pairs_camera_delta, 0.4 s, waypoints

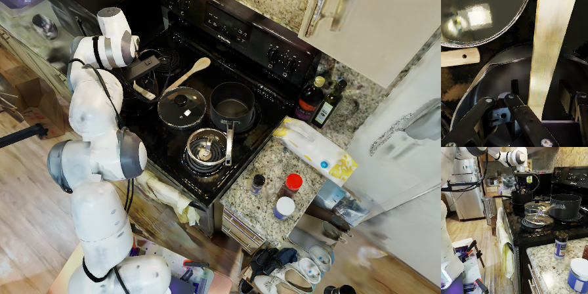R -332 -238 1154, 2 50 86, -75 58 -31, 49. Camera 1007, 1 -45 -89

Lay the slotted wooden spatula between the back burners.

position x=+3 y=+0 z=-3 rotation rx=+0.1 ry=+0.4 rz=-0.2 grip=-49
